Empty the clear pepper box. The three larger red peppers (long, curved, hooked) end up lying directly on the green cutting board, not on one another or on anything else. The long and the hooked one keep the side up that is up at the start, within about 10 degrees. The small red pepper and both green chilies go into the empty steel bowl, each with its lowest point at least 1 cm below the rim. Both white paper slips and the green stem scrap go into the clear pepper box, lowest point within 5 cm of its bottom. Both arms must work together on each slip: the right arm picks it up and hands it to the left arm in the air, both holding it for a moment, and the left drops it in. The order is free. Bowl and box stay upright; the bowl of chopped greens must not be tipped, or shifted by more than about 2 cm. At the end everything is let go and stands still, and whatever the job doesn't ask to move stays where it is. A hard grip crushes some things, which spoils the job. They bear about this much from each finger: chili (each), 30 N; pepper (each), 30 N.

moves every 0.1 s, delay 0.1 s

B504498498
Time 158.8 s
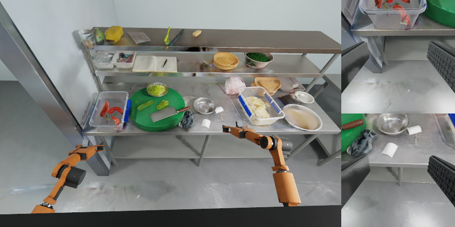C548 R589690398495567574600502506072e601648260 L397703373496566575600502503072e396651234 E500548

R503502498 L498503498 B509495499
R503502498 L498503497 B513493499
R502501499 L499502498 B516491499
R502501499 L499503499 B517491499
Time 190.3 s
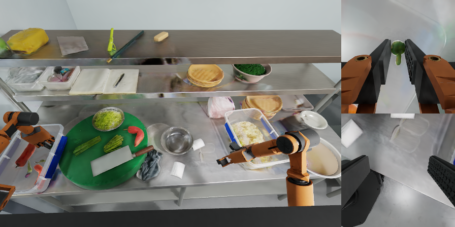C548 R566670337482592533588500547072e606647260 L336709373490598518587500550021e359621283 E500548

L500500500501500500513
hold
hold
hold
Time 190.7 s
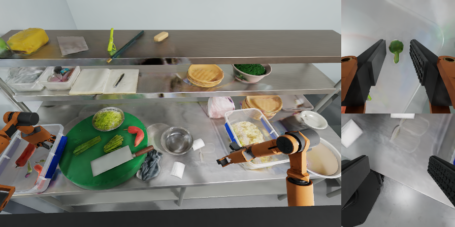C548 R566670337482592533588500547072e606647260 L336709374490598519587499549032e359621283 E500548

hold
L501491499
L502482496
L497473492496505506500
L493467489492510510500
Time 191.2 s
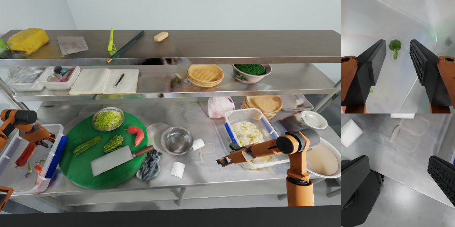C548 R566670337482592533588500547072e606647260 L336702371487598517588503547032e357620283 E500548

L486470488489515515500
L480476488487519520500
L481481489487519519500
L483484490488517517500
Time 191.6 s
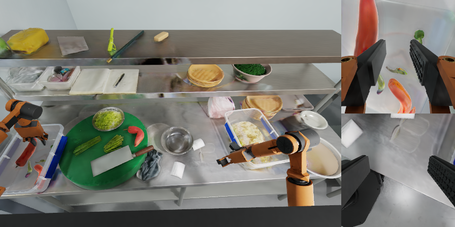C548 R566670337482592533588500547072e606647260 L330692367469595506593529524032e354616285 E500548

L485487493491513514500
L489490494492511511500
L491496496495507507500
L493503498498503504500
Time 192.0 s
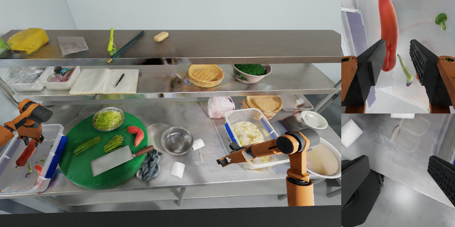C548 R566670337482592533588500547072e606647260 L325687364452588501588548502032e353614287 E500548

L496504499
hold
hold
hold
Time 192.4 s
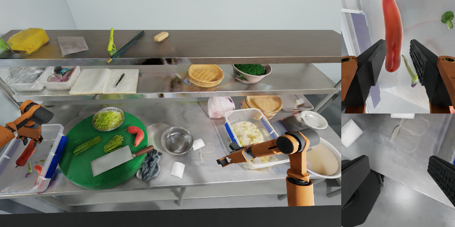C548 R566670337482592533588500547072e606647260 L323687364450587501587550500032e353613287 E500548

L489513500500500500525
L478526500500499500525
L478530499500499500517
L483529500
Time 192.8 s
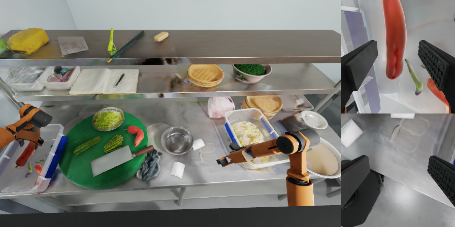C548 R566670337482592533588500547072e606647260 L316696363450586500586550500056e354614287 E500548

L488523500
L491517500
L494512501
L495509500
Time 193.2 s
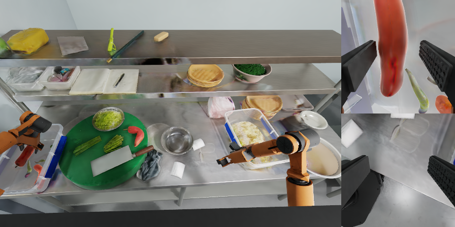C548 R566670337482592533588500547072e606647260 L313704363450587500587550500056e355615288 E500548

L497505500
hold
hold
hold
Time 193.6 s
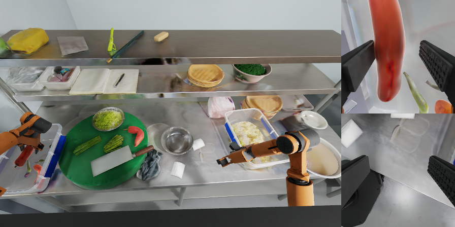C548 R566670337482592533588500547072e606647260 L312705364450587501587550501056e356614289 E500548

L498500500500500500490
L496500500500500500491
L497500500500500500493
hold
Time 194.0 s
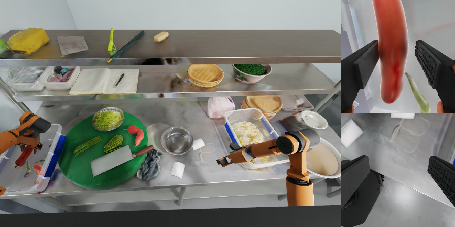C548 R566670337482592533588500547072e606647260 L311705364450587501587550501046e356614289 E500548

hold
hold
L498501500500500500495
L496501500500500500495
L497500500500500500491
